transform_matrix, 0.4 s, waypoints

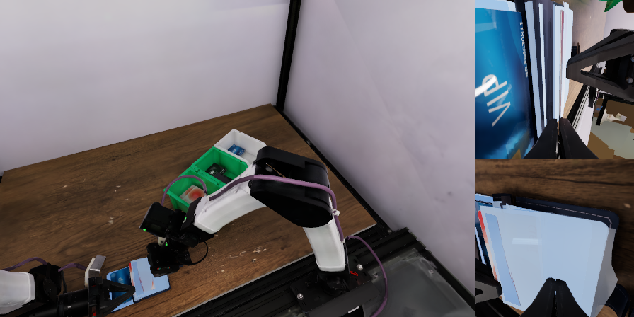R 198 94 19, 0 57 -82, 1 -82 -57, 0. L 175 162 28, 0 -92 -38, -1 -38 92, 1. Camera -117 0 707, 64 -27 -72, -39 -92 0
right matrix: 1.000 0.005 -0.003 0.198 0.006 -0.823 0.568 0.094 0.001 -0.568 -0.823 0.019; gripper: 0.000
left matrix: 1.000 -0.007 0.003 0.175 0.000 -0.383 -0.924 0.162 0.008 0.924 -0.383 0.028; gripper: 0.001

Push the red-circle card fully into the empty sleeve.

left matrix: 1.000 -0.007 0.003 0.175 0.000 -0.388 -0.921 0.163 0.008 0.921 -0.388 0.028; gripper: 0.006
